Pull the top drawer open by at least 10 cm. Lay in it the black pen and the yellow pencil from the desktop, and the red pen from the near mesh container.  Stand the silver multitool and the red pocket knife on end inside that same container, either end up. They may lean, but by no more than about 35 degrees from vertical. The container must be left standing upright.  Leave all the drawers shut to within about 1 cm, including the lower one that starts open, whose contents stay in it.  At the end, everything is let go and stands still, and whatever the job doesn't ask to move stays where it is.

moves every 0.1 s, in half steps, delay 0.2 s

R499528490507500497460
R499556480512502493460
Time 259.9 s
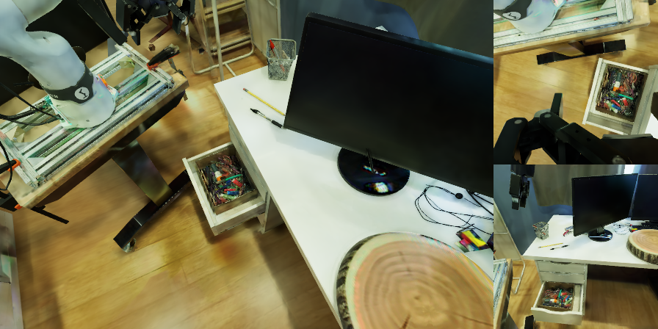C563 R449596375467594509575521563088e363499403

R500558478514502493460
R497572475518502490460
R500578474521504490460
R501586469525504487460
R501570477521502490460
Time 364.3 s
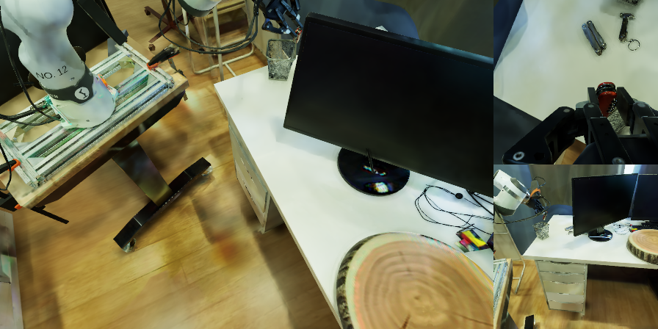C563 R534633429569571487442544431026e405524438

R486468526456464510490
R487470525459466509490
R490472520471474508490
R493480515480480506490
R494488513487486506490
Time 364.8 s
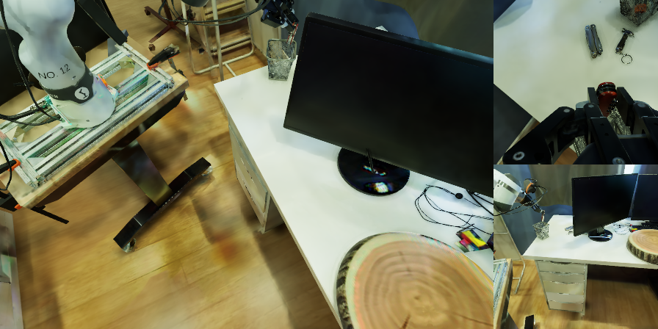C563 R532631432569570480456518412026e400523439

R495494511490488505490
R496498514492490505490
R498496515495492504490
R499494513496492502490
R501490513499494502490
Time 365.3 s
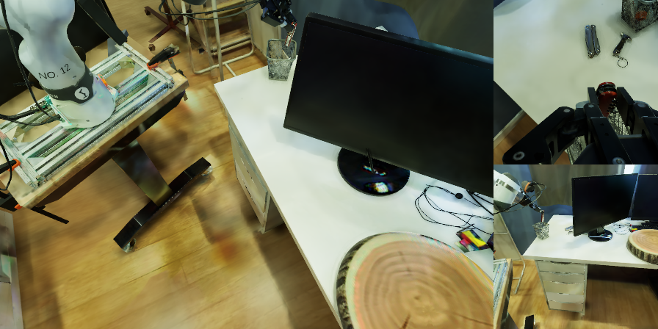C563 R531631433568570479461510408026e399523439

R501488513
R502488511
R502488511
R501490510
R500492507
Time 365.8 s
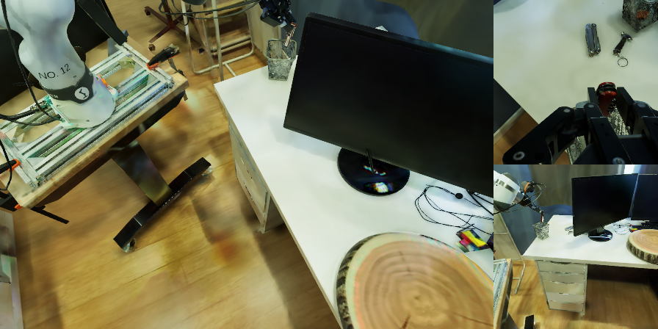C563 R531631433568570479462508408026e399523439

R498494503
R496496502
R497498501
hold
R498502496
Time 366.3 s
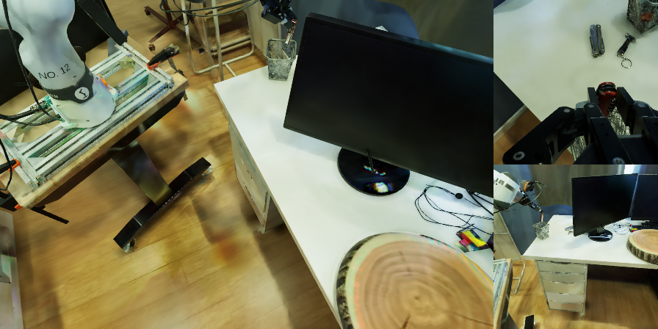C563 R531630435568570480464509407026e399522439

R498502496
R498504496
R498504496
R497504498
R498504499
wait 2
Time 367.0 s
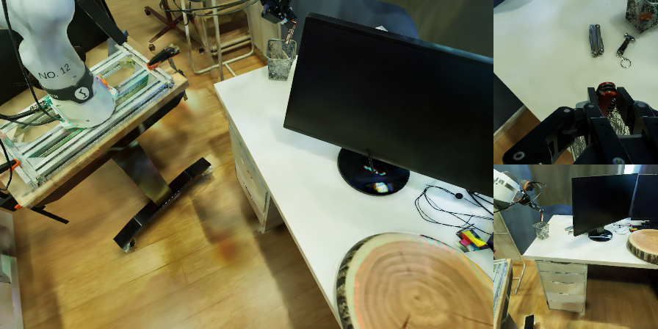C563 R531630434568570480464509407026e399522438

hold
R499526502
R499550502
R502576501
R507590500
R515594498502502494490
R523588501501502491490
